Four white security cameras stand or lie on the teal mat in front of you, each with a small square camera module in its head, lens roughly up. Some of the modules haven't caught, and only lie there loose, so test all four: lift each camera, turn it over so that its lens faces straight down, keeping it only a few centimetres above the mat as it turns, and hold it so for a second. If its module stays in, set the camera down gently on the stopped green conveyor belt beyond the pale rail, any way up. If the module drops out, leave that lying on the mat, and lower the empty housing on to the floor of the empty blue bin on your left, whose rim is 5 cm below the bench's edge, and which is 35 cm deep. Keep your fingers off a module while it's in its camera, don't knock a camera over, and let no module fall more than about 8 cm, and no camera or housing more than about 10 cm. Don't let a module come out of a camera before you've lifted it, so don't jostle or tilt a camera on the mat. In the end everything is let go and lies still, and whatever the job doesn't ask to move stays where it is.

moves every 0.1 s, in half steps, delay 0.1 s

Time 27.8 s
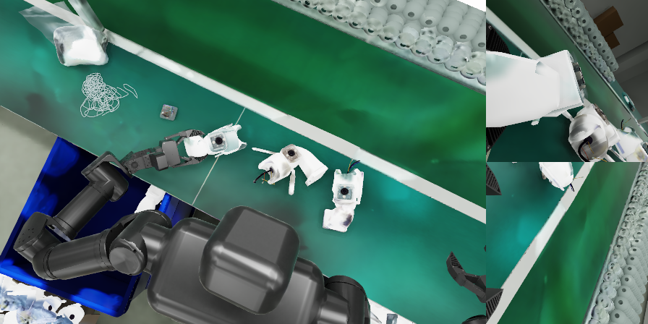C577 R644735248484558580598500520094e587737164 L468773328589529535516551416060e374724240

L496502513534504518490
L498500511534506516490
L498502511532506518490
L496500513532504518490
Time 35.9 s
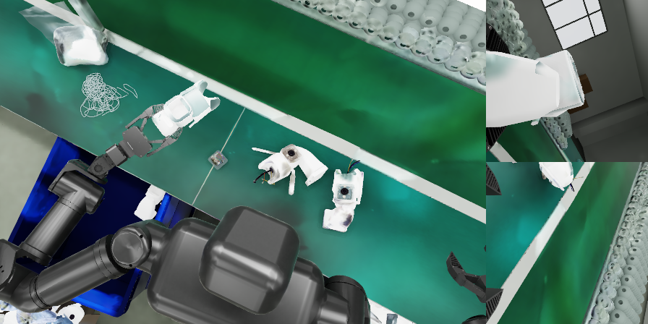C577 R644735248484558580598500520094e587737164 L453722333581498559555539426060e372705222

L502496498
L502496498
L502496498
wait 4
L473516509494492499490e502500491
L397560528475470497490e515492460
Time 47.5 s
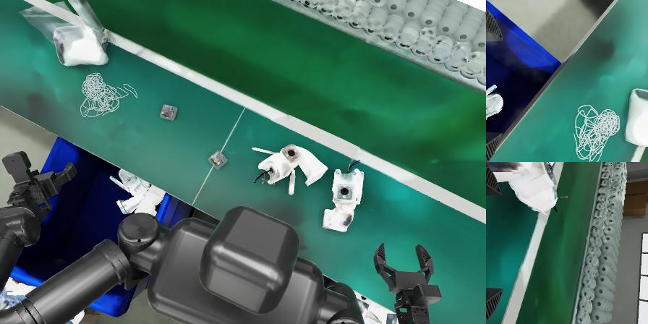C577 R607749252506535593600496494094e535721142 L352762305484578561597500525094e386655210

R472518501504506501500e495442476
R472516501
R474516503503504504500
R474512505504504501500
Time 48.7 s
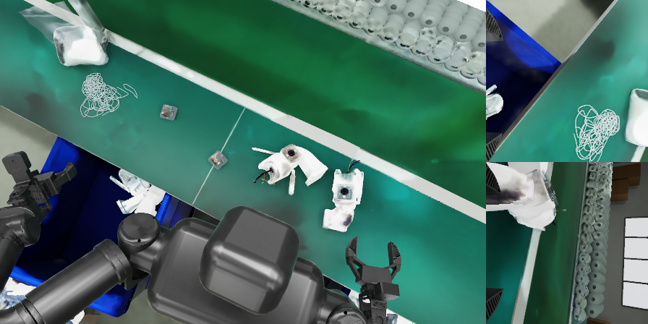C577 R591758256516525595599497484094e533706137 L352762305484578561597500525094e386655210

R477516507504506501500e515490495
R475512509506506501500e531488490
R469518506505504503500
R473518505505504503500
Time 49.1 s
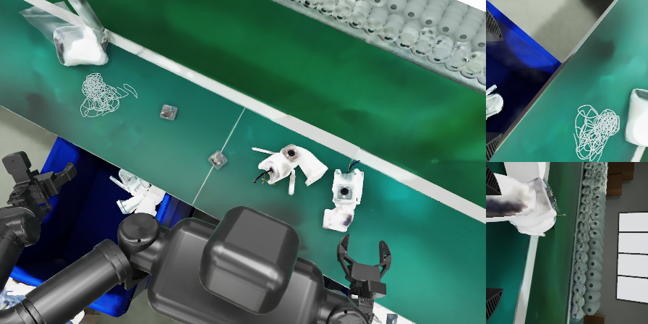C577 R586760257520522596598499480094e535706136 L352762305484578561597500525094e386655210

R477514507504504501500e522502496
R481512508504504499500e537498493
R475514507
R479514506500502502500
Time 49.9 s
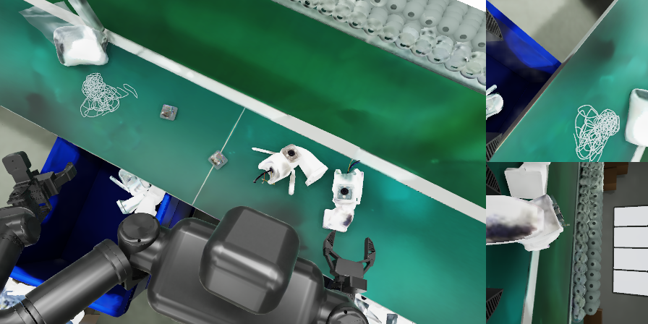C577 R579764260523519596597499477094e544707135 L352762305484578561597500525094e386655210

R491508504e540500498
R493504503e552496496
R486506503
R490508500500502502500
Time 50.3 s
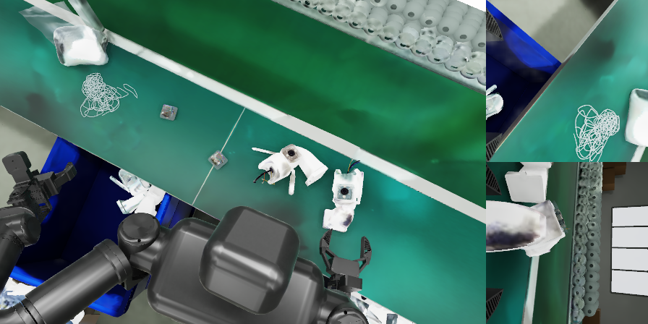C577 R577765260523518596597499477094e549707135 L352762305484578561597500525094e386655210

R492506502
R494502503e529502501
R494502503e535500501
R491504504
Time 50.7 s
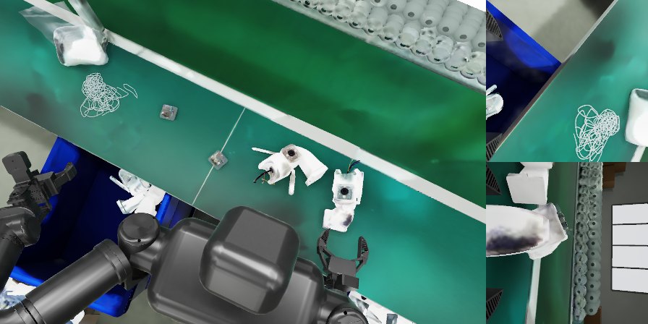C577 R576766261524518595597500476094e551708136 L352762305484578561597500525094e386655210

R492504502
R494504503
R496504503
R496504501
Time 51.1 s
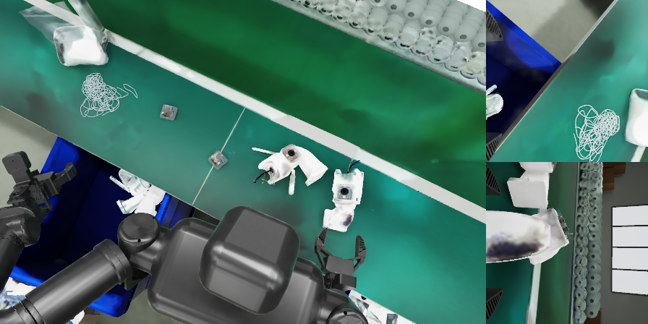C577 R574767261524518596597500476094e552708136 L352762305484578561597500525094e386655210

R494506501e513506502
R494506501e513506502
R493504503
R496502503
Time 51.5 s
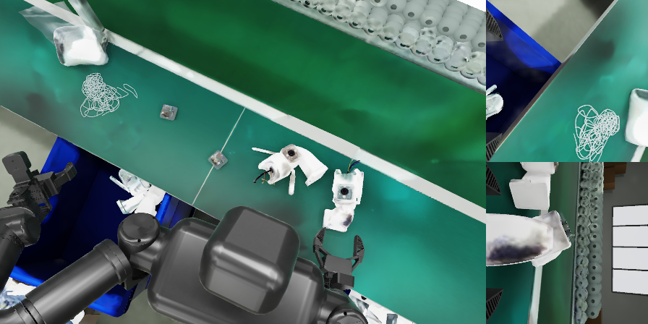C577 R573768262524518595597500476094e553709136 L352762305484578561597500525094e386655210

hold
hold
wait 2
R504504511502502500500
R506506521
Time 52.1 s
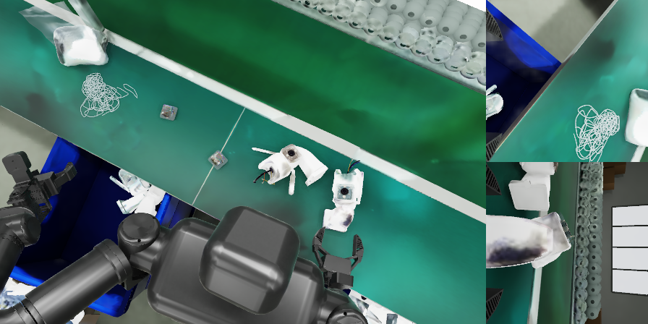C577 R573768262524518595597500475094e553711136 L352762305484578561597500525094e386655210

R507506527
R507506527
R508504529
R505502524
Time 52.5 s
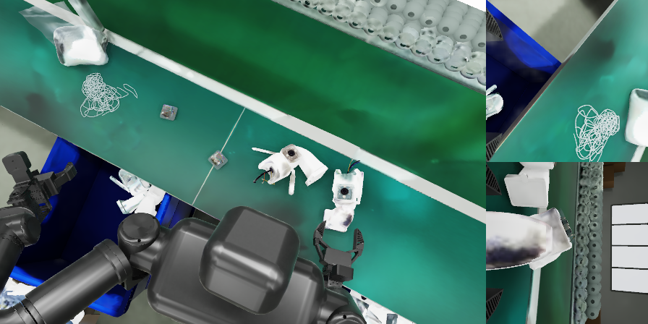C577 R575770268525518595597500475094e554716138 L352762305484578561597500525094e386655210

R505500524
R505502527
R508500529
R507500525
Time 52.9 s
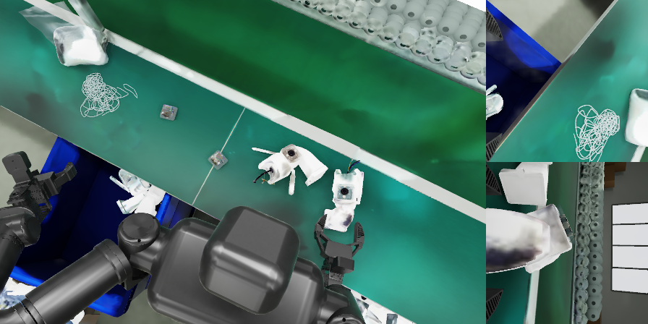C577 R576771273525518595597500475094e555721141 L352762305484578561597500525094e386655210

R504500522
R504500520
R503500518
R503500518
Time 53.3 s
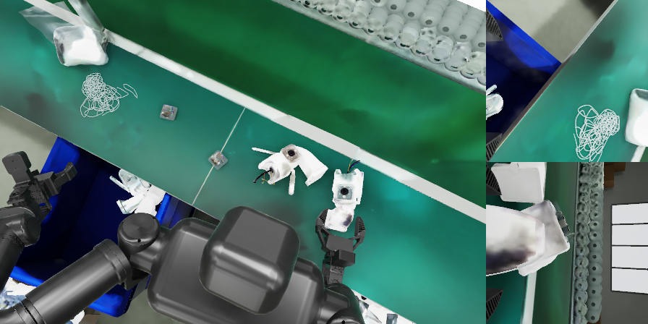C577 R577771277525517595597500475094e556725142 L352762305484578561597500525094e386655210

R503500516
R503500514
R502500512
R501500506502500500460
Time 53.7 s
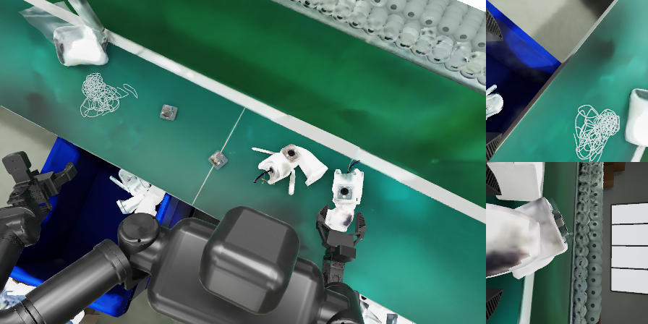C577 R578772280525517595597500475092e557727144 L352762305484578561597500525094e386655210

R500500502502500500460
R500500500500500500460
R500498500500500500460
R500500500500500500460
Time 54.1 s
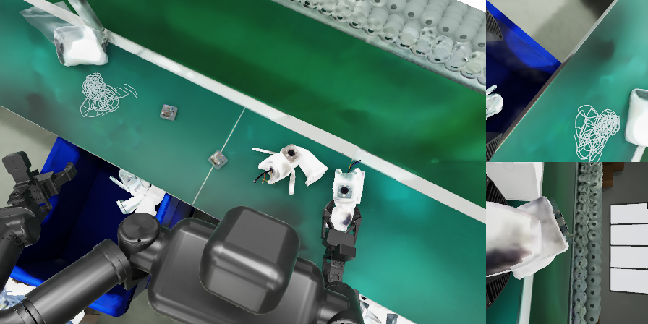C577 R578772280525517595597500475062e557728144 L352762305484578561597500525094e386655210

R500500500500500500460
R500500500500500500460
R500480500
R500460500
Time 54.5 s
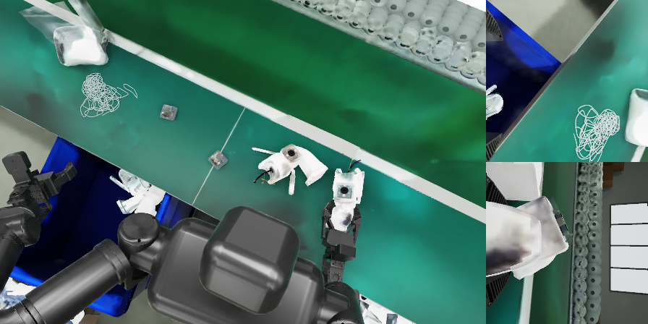C577 R578770280525518595597500475062e557727144 L352762305484578561597500525094e386655210

R500464502
R500482502
R500496500
R500494500
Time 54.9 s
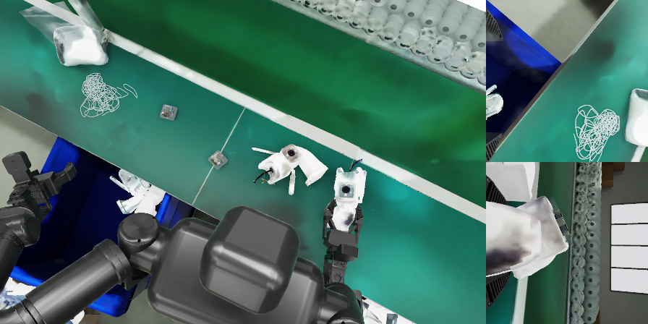C577 R578767280525517595597500475062e558725143 L352762305484578561597500525094e386655210

R500494500
R500494502
R500494502
R500496502
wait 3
R508498498497492486490
R517498495495486473490
R523502491492482467490
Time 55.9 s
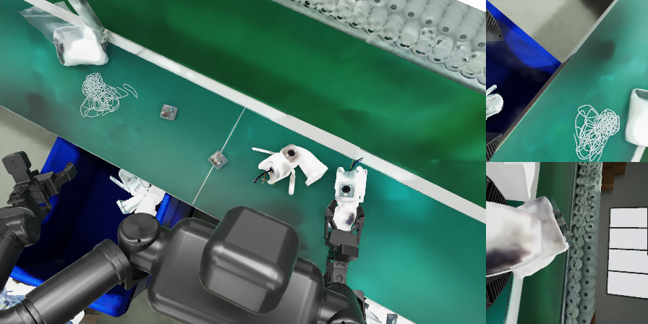C577 R580766280522516596597490480062e561724143 L352762305484578561597500525094e386655210

R521504492492482467490
R521502494493482467490
R521504492493482467490
R523506491495484466490
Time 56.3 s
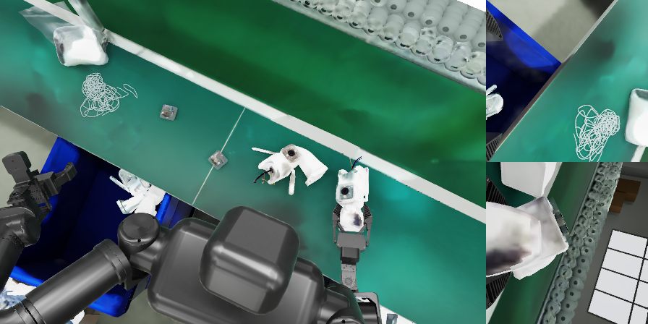C577 R584766279512516598594466494062e568720143 L352762305484578561597500525094e386655210

R523508491495484466490e519492502
R523510491495484466490
R525508491495484466490
R523512491497484466490
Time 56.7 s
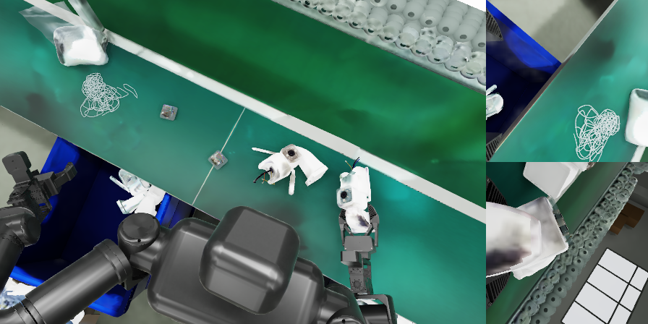C577 R587766277504516599582443506062e573718144 L352762305484578561597500525094e386655210

R523512493497484466490
R525514493499486465490
R524510495501486465490
R524514495502486467490
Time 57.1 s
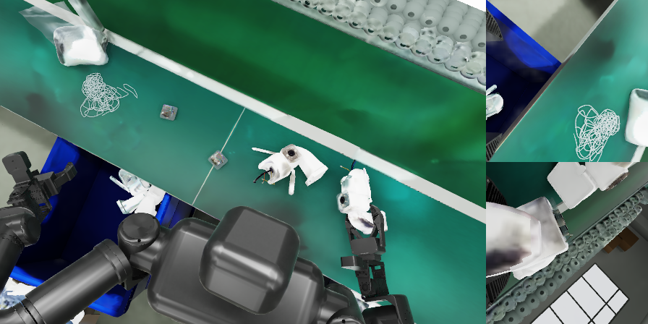C577 R591768276496516599564425515062e579717145 L352762305484578561597500525094e386655210

R524512495502486467490
R526514495501486465490
R526512495503486465490
R526510495506488466490e512510512
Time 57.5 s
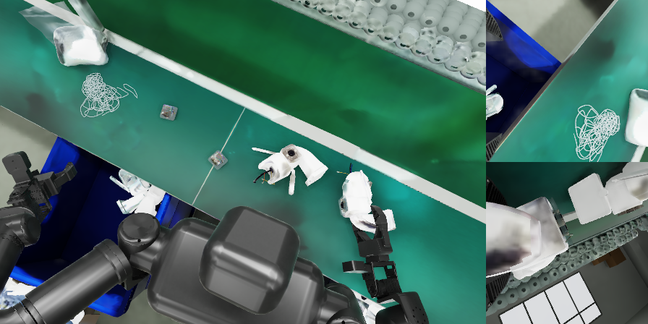C577 R595771275487515598538409519062e584718148 L352762305484578561597500525094e386655210

R524508495506488466490e510510510
R526502497506488466490
R526496497508488466490
R524492495508488466490
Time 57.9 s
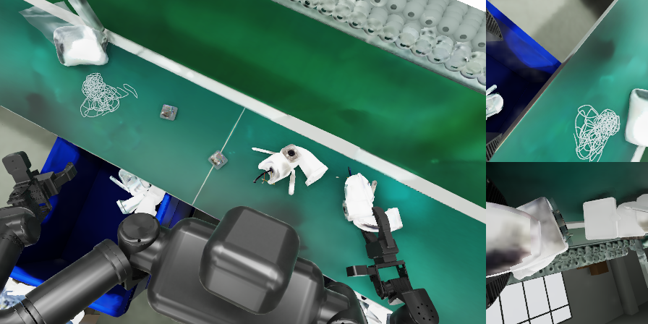C577 R598771274481514597515403517062e587718150 L352762305484578561597500525094e386655210

R522490496508488466490
R522486498510488466490
R522484498510490467490
R524482497512490467490
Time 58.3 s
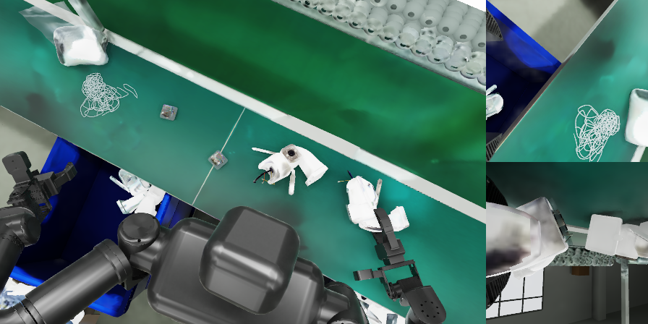C577 R601768273474514596486401510062e589717151 L352762305484578561597500525094e386655210

R522482498512490465490
R522482500512490465490
R520478498514490467490
R520480498514490467490
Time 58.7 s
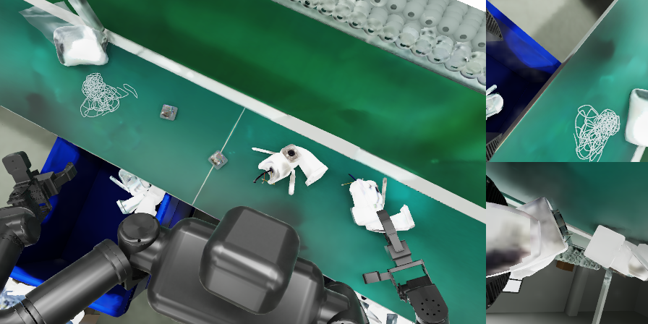C577 R603766272469513594465407501062e590717152 L352762305484578561597500525094e386655210

R520482500516490466490
R518482500516492466490
R518482500516492468490
R516482499518492468490
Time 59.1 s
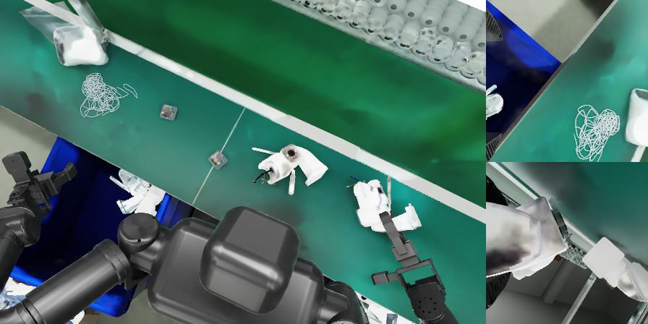C577 R606763272464511593444418488062e590717152 L352762305484578561597500525094e386655210

R518484499518492466490
R518488499518494468490
R518488499518494468490
R514492499515496475490
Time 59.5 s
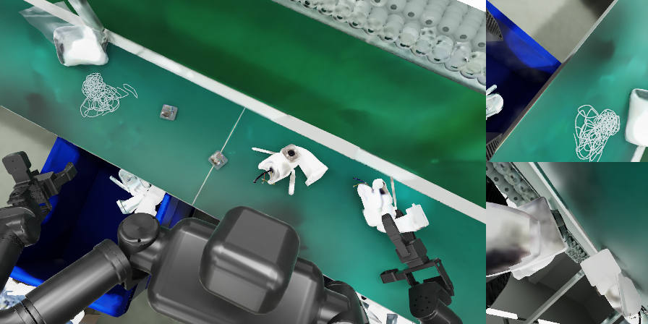C577 R608760271460509591427437474062e590719152 L352762305484578561597500525094e386655210

R512492500512496479490
R510494498513496481490
R510496500509498486490
R510498500509500484490
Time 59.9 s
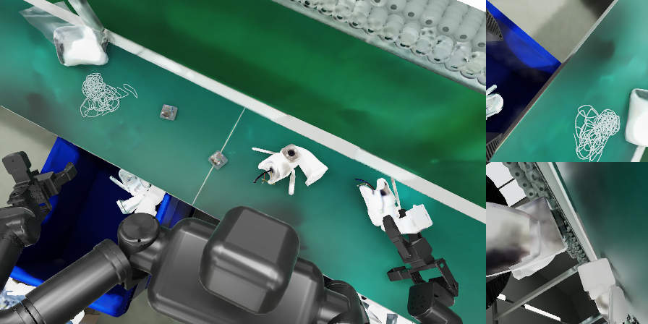C577 R610760271458508590421449467062e589721153 L352762305484578561597500525094e386655210

R510496498514498479490
R510496498514496479490
R508498498508498488490
R506496501
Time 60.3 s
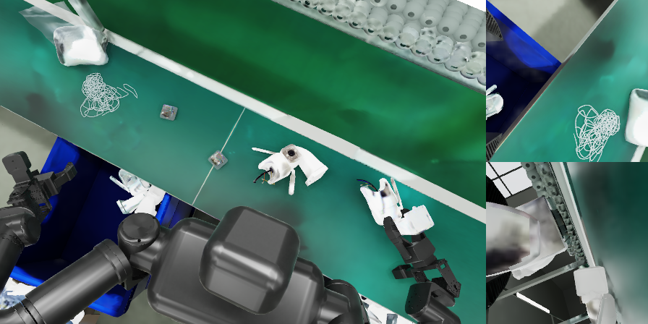C577 R611759271456507590416462462062e588723154 L352762305484578561597500525094e386655210

hold
hold
hold
hold
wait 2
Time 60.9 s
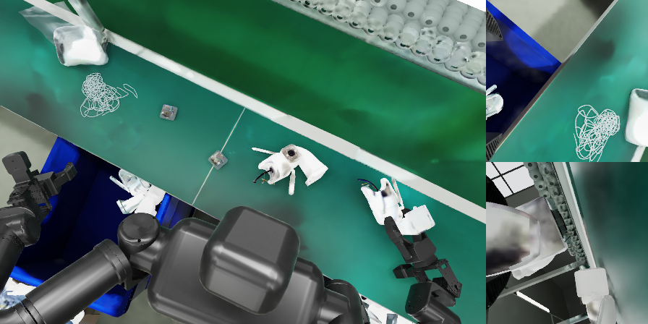C577 R611759271457506590416462462062e588723154 L352762305484578561597500525094e386655210

hold
hold
hold
hold
hold
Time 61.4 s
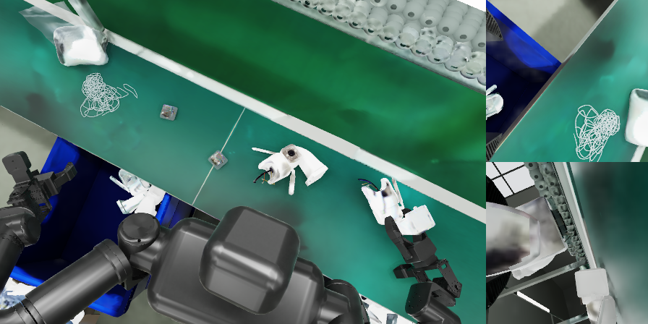C577 R611759271457506590416462462062e588723154 L352762305484578561597500525094e386655210

hold
hold
hold
hold
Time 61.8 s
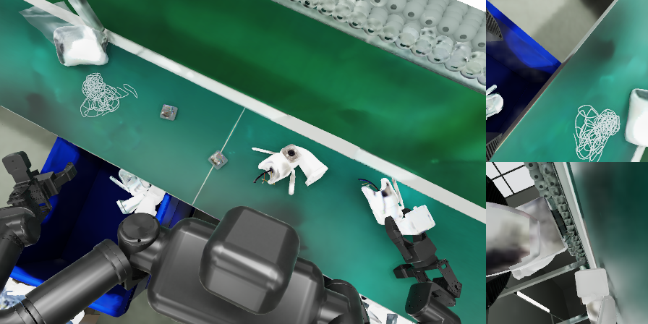C577 R611759271457506590416462462062e588723154 L352762305484578561597500525094e386655210

hold
hold
R489470518
R481440536
